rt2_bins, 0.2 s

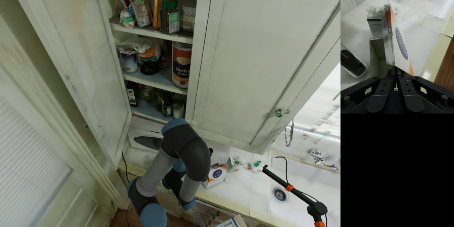R 399 154 171, 66 -12 -75, -17 -99 0, 1. Camera -5 -200 1322, 25 60 -76, 93 -37 1

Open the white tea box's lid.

0 128 120 133 128 128 128 254
